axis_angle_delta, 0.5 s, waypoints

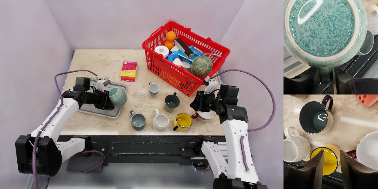R 206 -268 177, 63 33 -71, 20 -95 -25, 30. L 215 178 130, 28 -67 -69, -47 -72 51, 20. Camera -108 11 855, 48 0 -88, 0 -100 0

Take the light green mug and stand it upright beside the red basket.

right position: 2.3 7.5 2.8; rotation: 0.80 -0.58 0.16 17.1; gripper: 3.0
left position: 1.8 -4.6 6.5; rotation: -0.96 0.02 0.27 20.4; gripper: 0.0
